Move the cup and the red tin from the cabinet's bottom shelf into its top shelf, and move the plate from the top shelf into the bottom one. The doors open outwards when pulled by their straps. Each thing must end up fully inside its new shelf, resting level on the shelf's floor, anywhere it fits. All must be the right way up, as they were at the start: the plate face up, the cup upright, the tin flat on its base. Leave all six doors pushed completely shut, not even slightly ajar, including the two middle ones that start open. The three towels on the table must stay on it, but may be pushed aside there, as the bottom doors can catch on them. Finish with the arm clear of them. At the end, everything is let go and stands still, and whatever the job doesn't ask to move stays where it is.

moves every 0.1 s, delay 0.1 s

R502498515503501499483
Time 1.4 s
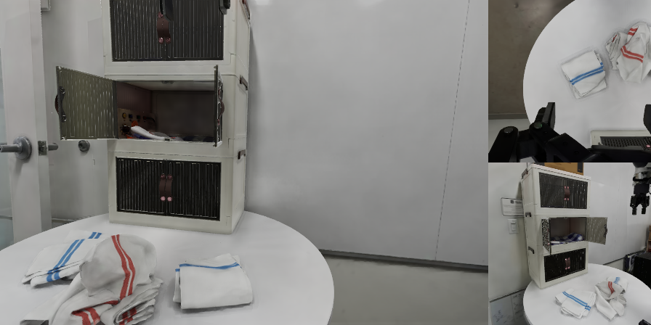C507 R476458349507600500403507523087e411388246

R504497530506503499483
R505495544509504499486
R503496538507504500500
R505494542507505500483
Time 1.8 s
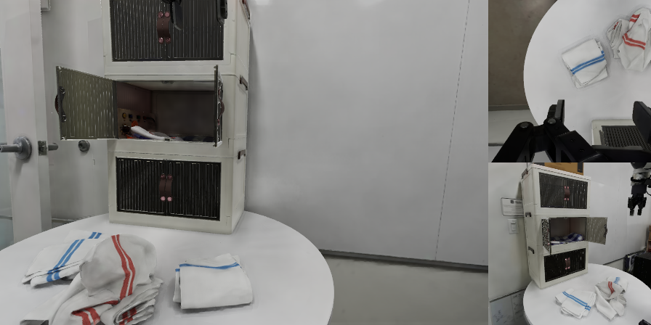C507 R477458357509599506403507525070e411388249

R506492546508505500483
R506491552510506499483
R505492542508504500492
R505493543508505500483
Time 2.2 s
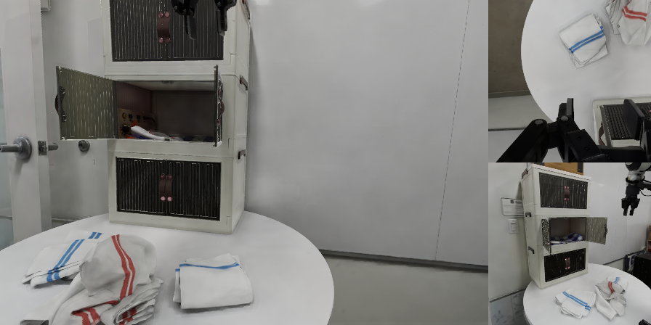C507 R479456368511598514405506529053e413388254

R506492546508505500483
R507491552510506499486
R505492543507504500500
R505493544507504500483
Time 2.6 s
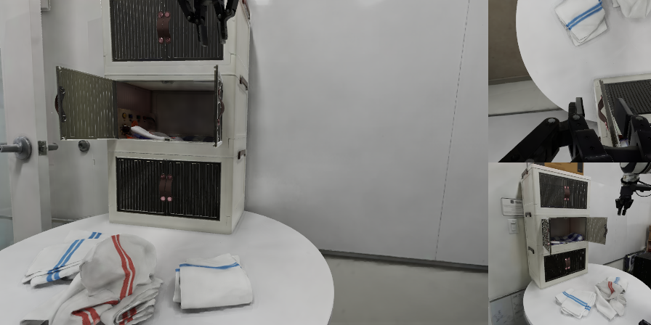C507 R480455380513597522406505534035e414389260

R506492547508505500483
R507491553510506499486
R505493543508505500500
R508494544508504500484
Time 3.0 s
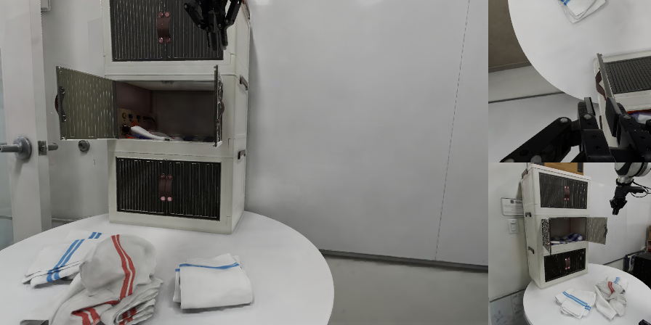C507 R482454391515594529407503538018e416390266

R512494546508504500484
R516493551509505499487
R526502542507504500500
R534511532505503500500
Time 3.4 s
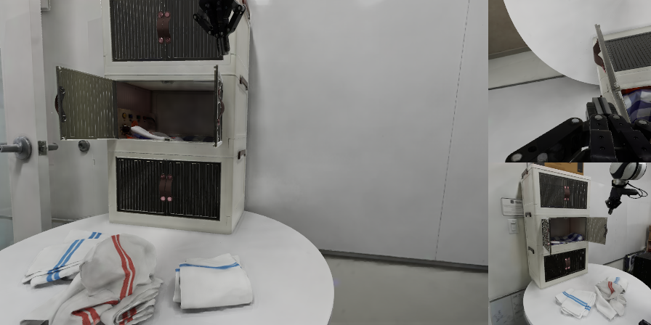C507 R485453402518592536409501541002e418391273

R541517521503502501500
R533527513
R521535509
R508537508
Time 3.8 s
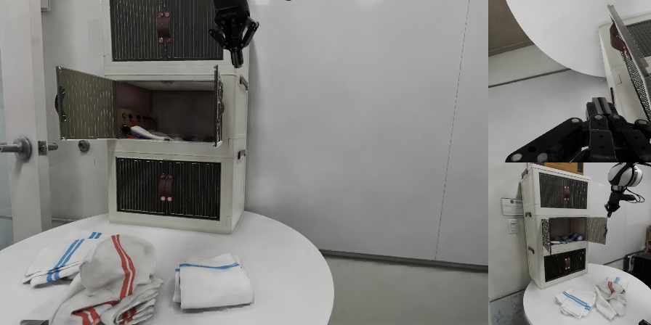C507 R494461406518591537410500544002e421394279

R486528505
R469516501501497500498
R455505499501496500498
R448498498502495500498
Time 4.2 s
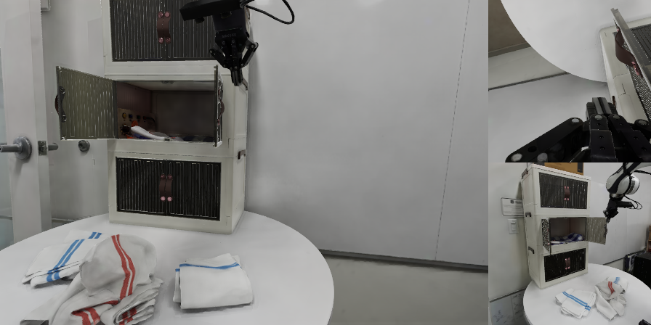C507 R489469409517591538409500541002e420394281

R446495496501495500498
R447495494501494499498
R463495493501496499498
R465497497502496499498
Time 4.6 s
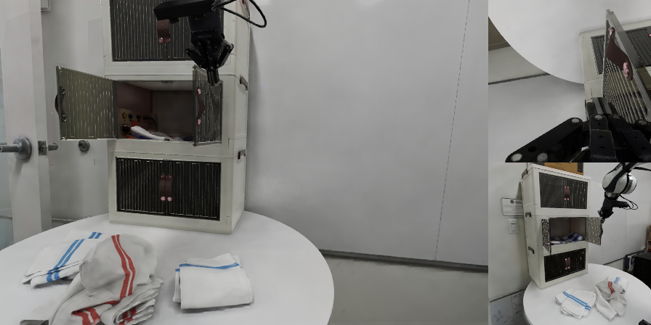C507 R473468410514591540407499536002e417393277

R464497502503495498498
R459498507503494498498
R467498505503495498498
R467498510503495498498
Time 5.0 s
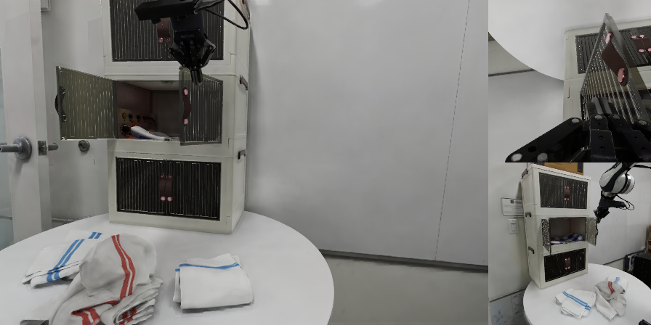C507 R462468413512589543405499530002e415392275

R468498514504495498498
R465498520504494498498
R473498515503496498498
R475499522503496498498
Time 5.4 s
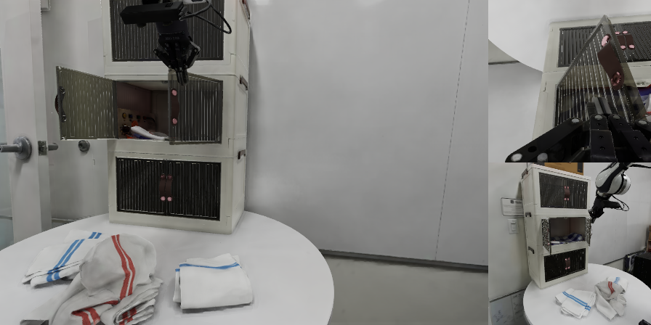C507 R452468418511588547403499524002e414392276

R478500529504497498498
R477500537505496498498
R483500532503497498498
R486499538503498498498
